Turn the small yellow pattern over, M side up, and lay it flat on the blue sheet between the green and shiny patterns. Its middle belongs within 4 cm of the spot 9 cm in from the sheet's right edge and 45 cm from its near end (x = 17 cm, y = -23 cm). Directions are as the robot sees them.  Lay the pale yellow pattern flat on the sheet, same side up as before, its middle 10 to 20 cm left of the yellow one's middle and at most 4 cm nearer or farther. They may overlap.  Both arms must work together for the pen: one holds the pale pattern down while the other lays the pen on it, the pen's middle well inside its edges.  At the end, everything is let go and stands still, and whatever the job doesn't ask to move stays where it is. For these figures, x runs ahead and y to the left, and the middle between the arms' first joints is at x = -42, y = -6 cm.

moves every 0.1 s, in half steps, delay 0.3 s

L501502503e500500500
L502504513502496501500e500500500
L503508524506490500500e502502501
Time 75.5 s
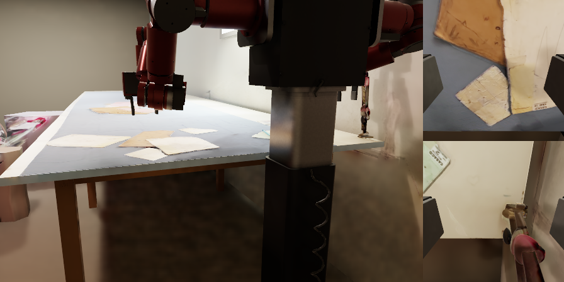C513 R647534595504600499594496535078e615511561 L435543548500600503595499532078e447522503

L505512535511488499500e504502499
L508516545511484499500e504502499
L510518554513482500500e504502501
L511520563515480499500e506502500
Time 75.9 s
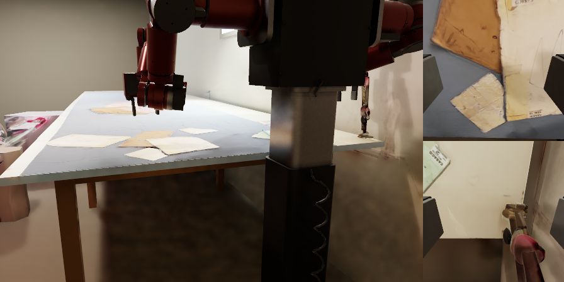C513 R647534595504600499594496535078e615511561 L436544553500600508592497538078e448522503

L513524570518476497500e506504500
L515524575520474498500e506504500
L518524578520474496500e508504501
L521524583523474493500e508504501
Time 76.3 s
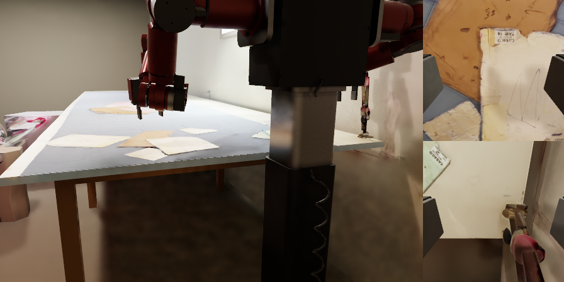C513 R647534595504600499594496535078e615511561 L438549568498598521585490553078e449523503

L523524583524474491500e508504501
L525524582524476491500e510504501
L530522582525476489500e510504501
L535520579526476485500e508504501
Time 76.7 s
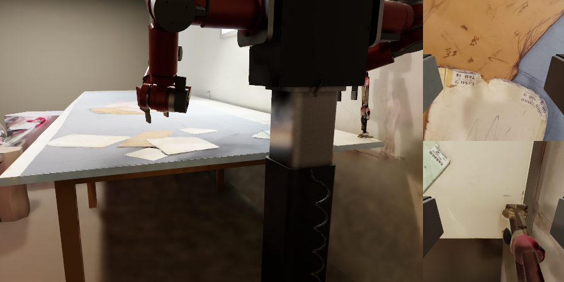C513 R647534595504600499594496535078e615511561 L442553585497593536573477565078e450523503

L538516576526480485500e509504499
L542514571527482484500e511504499
L545512568525484481500e511504499
L548512560523486480500e510502501
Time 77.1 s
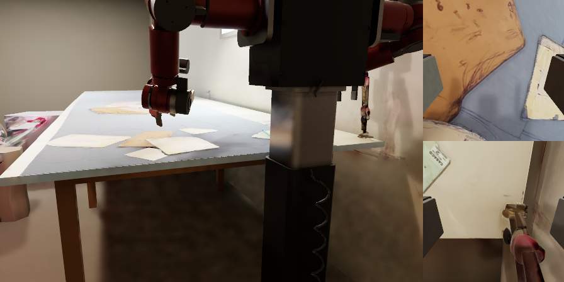C513 R647534595504600499594496535078e615511561 L450557606498583556554454570078e453524503

L551508555524488478500e509504499
L554508545522492478500e509504499
L554506539520496479500e509504499
L553504532518498478500e508502501
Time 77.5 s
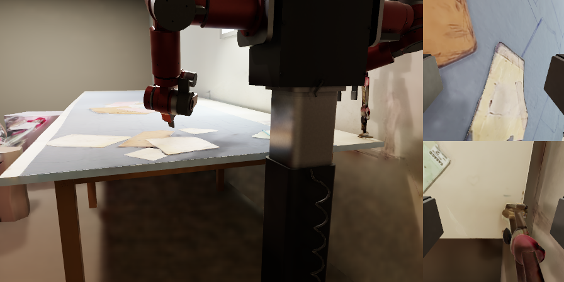C513 R647534595504600499594496535078e615511561 L460558620503569572537432563078e455525503

L551502525516498478500e508502501
L548502520513498481500e508502501
L546502515510500482500e508502501
L539500511509502484500e506502500
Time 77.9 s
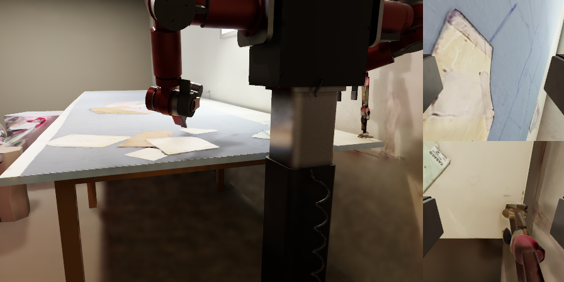C513 R647534595504600499594496535078e615511561 L472558628511556582522418553078e456526503

L530500506506502487500e504502499
L522502503503502492500e502500501
L514502503e502500501
L504500501e500500500
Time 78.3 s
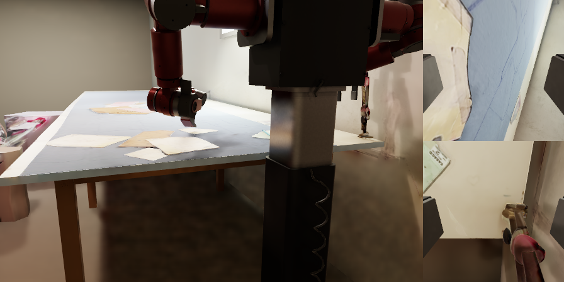C513 R647534595504600499594496535078e615511561 L480558631518548586512412547078e458526503

hold
hold
hold
hold
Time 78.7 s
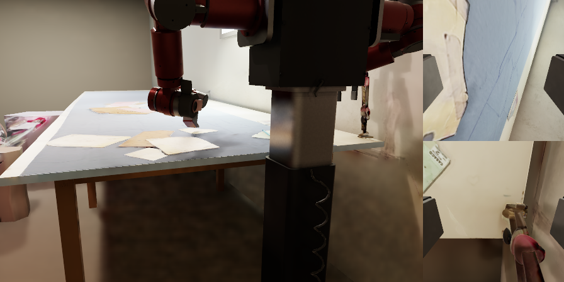C513 R647534595504600499594496535078e615511561 L482558631519548586511412546078e458526503

L500504500
L500508500
L500508500
L501506503
L501506503
L500504500
L500504500
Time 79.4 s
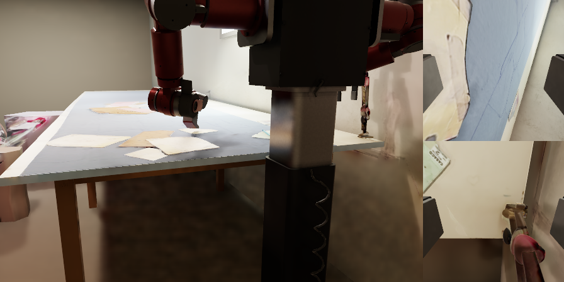C513 R647534595504600499594496535078e615511561 L482560632519548586511412546078e458526503

L499506502
L501506503
L502504501
L500504500
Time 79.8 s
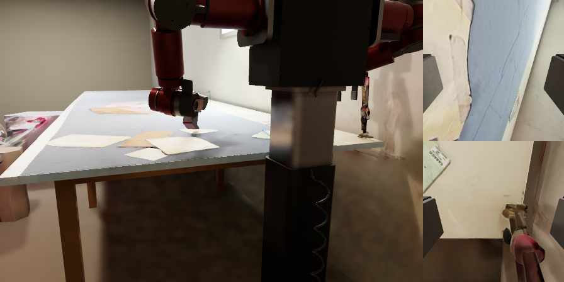C513 R647534595504600499594496535078e615511561 L482561632519548586511412546078e459526504

L500504500
hold
L500502500
L500504500
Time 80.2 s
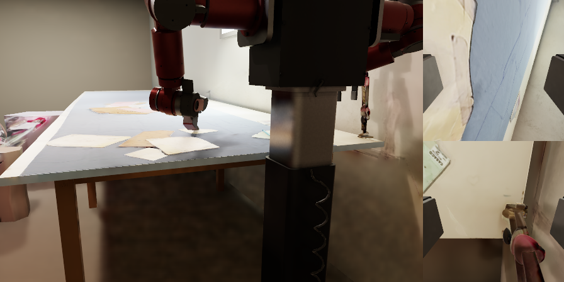C513 R647534595504600499594496535078e615511561 L482562632519548586511412546078e459526504

L500506500
L500506500
hold
hold
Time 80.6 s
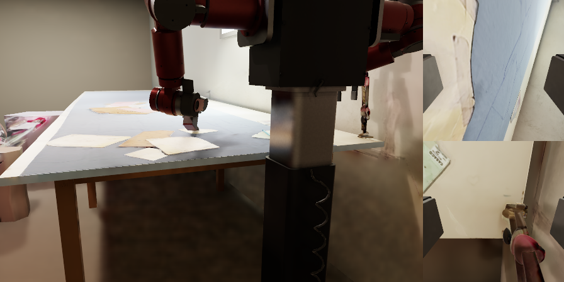C513 R647534595504600499594496535078e615511561 L482562632519548586511412546078e459526504

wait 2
L500498500
L500494500
L500496500
hold
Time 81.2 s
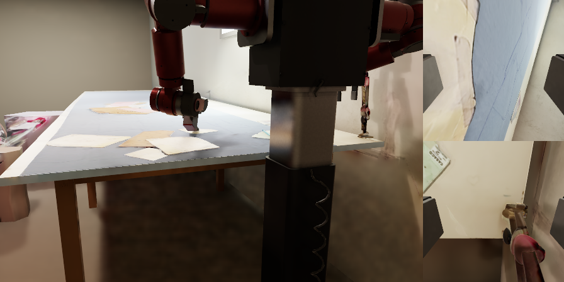C513 R647534595504600499594496535078e615511561 L482563632519548586511412546078e459526504

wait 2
L500502500
L500508500
L504506495
L508502490
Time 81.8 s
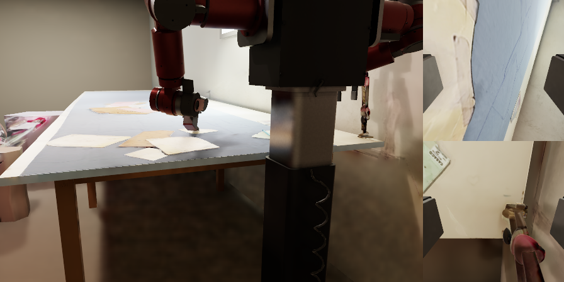C513 R647534595504600499594496535078e615511561 L482562632519548586511412546078e459526504

L513502481
L516502476
L511504485
L511504485501500498500
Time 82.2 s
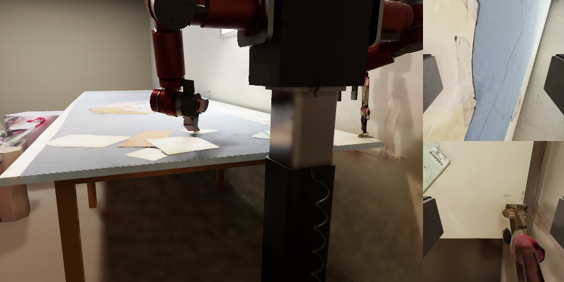C513 R647534595504600499594496535078e615511561 L483563630519547586511412546078e460527502

L514502477
L510502482
L512504483
L515502480
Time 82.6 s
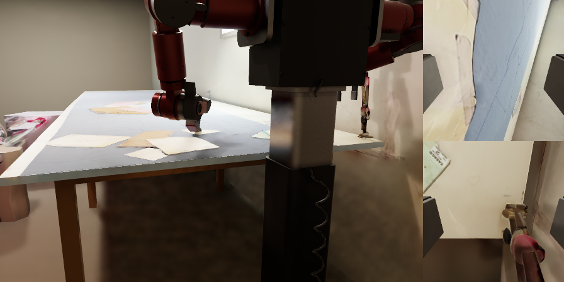C513 R647534595504600499594496535078e615511561 L486563626519547586511412546077e462530498

L511504485500502500500
L510504482
L512502477
L510504482
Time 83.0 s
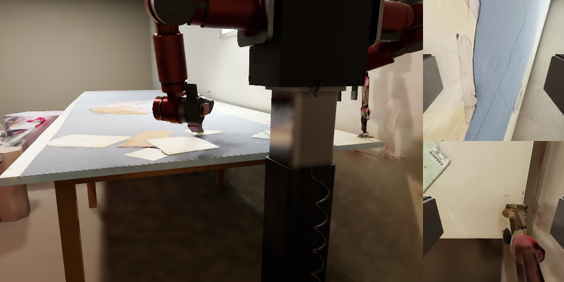C513 R647534595504600499594496535078e615511561 L488563623520547586511412546077e463532495

L512504483
L516502478
L511502485
L511504485
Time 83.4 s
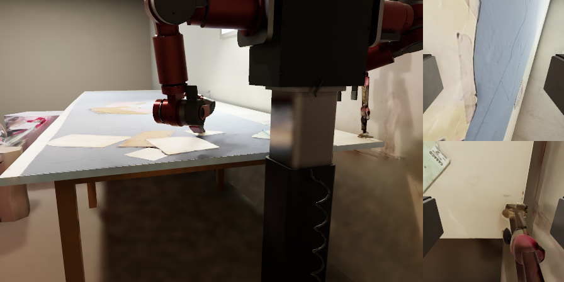C513 R647534595504600499594496535078e615511561 L490563619520547586512412545077e464534491

L514502477499502497500
L512504483
L509504484
L514502477
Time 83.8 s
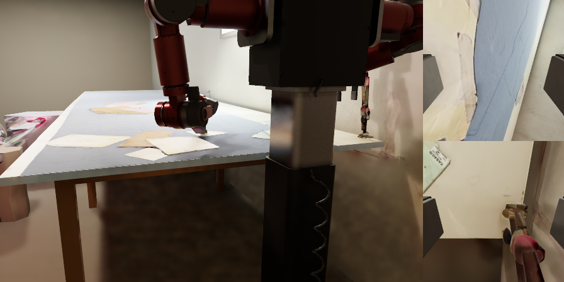C513 R647534595504600499594496535078e615511561 L493563615520547586511412545077e466536488

L512504483
L511504485
L514502477
L510502482
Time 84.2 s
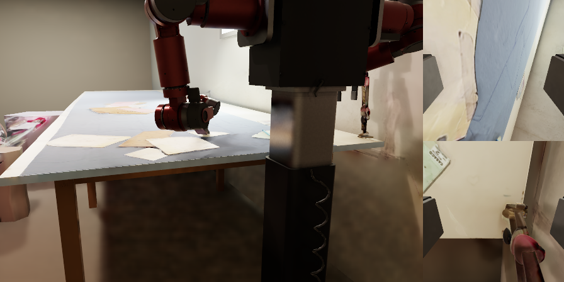C513 R647534595504600499594496535078e615511561 L495563611521547586511412545077e467537484

L512504483500502500500
L516502478
L509502484
L509504484
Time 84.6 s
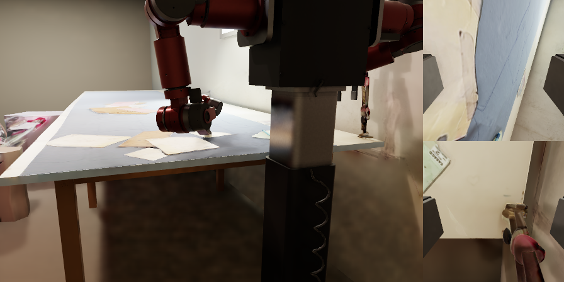C513 R647534595504600499594496535078e615511561 L498563608522547586511412545077e468538481

L514502477
L512502483
L511504485
L515502480
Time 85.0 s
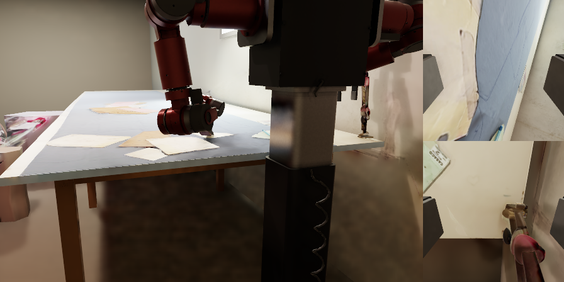C513 R647534595504600499594496535078e615511561 L500563603522547586512412545077e470539477

L512502483
L510504482
L514502477500502500500
L512502483
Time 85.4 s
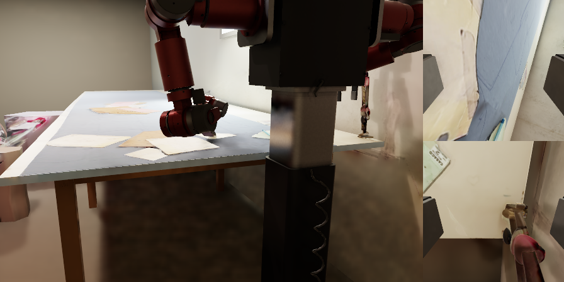C513 R647534595504600499594496535078e615511561 L502563600522547586512412545077e472540474

L509504484
L513502479
L512504483
L512502483
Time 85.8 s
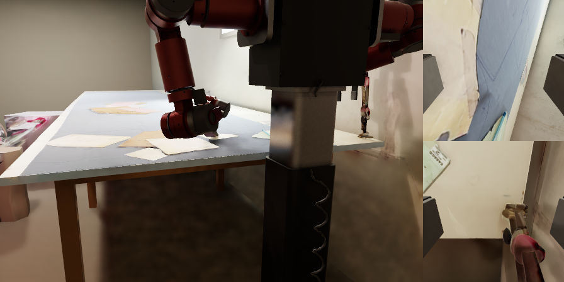C513 R647534595504600499594496535078e615511561 L504563597522546586512411545077e473541471

L514502477
L512504483
L512504483
L514502477498502499500
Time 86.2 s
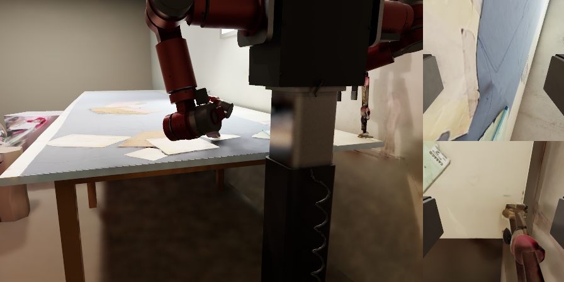C513 R647534595504600499594496535078e615511561 L507563592522546586512411545077e476541467

L510502482
L509502484
L513502479
L510502482
